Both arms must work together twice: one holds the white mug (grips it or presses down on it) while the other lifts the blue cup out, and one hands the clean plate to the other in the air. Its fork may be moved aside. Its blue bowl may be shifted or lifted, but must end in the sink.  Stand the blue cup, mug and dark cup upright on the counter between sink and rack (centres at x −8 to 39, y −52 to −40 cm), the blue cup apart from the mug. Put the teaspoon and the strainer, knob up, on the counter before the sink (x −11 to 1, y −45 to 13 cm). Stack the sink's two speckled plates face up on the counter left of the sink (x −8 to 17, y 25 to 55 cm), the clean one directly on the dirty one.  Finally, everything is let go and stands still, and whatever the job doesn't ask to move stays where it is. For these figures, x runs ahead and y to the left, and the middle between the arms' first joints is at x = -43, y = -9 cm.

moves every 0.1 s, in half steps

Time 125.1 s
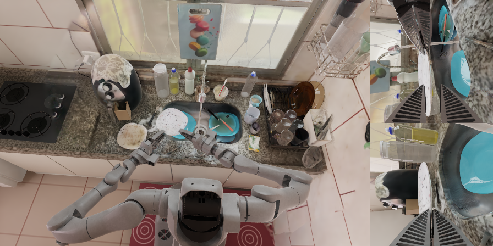C561 R497792400425528560521596481003e630748299 L472791396555528579485596476029e388715271

L503500512
L503500510
L503502510
L503502512
L503500512
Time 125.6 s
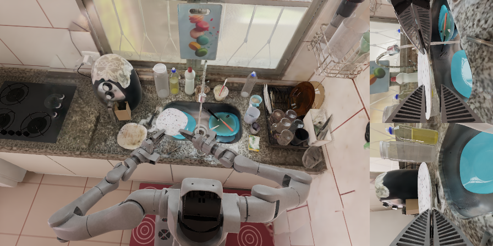C561 R497792400425528560521596481003e630748299 L474792398555528579485596476029e388716273

L501498508e502512500
L500498504e502510496
L500498504502500500471
L500498502502500500471
L498498502502500500490
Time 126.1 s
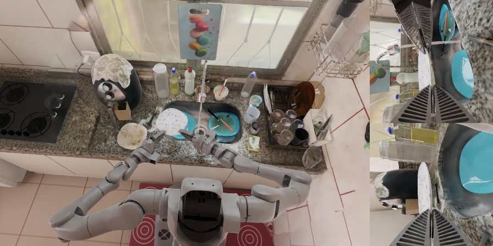C561 R497792399425528560521596481003e630748299 L474792399555528579485596476003e388717273

hold
hold
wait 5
R500500500500500500528
R500500500500500500527
R500500500500500500520
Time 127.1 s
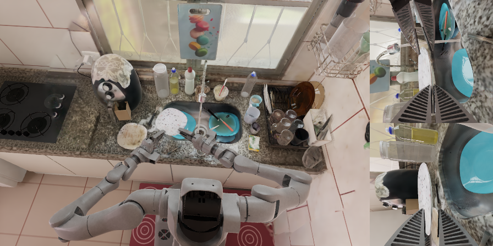C561 R497792399425528560521596481027e630748299 L473792399555528579485596477003e388717274

L504498500
L504498500
L504498498
L504500498
R510498493
R519494484
R534488473
